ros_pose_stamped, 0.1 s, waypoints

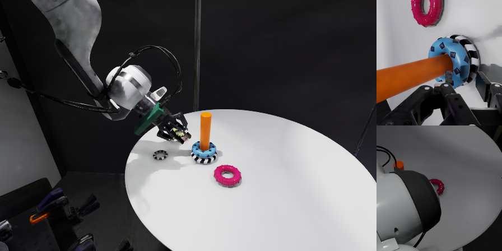R 629 -18 88, 44 -56 -70, -42 56 -71, 37. Camera 185 -493 500, 61 63 -48, 71 -70 -1
pose: {position: {x: 0.6287, y: -0.0183, z: 0.0877}, orientation: {x: -0.292, y: 0.875, z: -0.364, w: 0.131}}
gripper: {position: 0.0370}

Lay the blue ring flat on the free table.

pose: {position: {x: 0.6401, y: -0.0216, z: 0.0718}, orientation: {x: -0.285, y: 0.876, z: -0.370, w: 0.123}}
gripper: {position: 0.0368}
